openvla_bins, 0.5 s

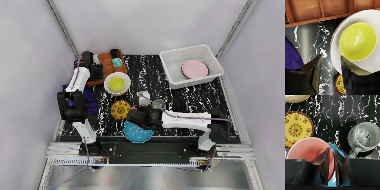R 8 80 881, -11 -45 89, 99 -17 3, 8. L -274 -109 1033, 11 -3 99, 98 -18 -12, 31. Camera 975, -1 -51 -86

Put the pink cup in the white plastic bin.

152 68 114 127 127 128 0 128 128 128 128 128 128 96
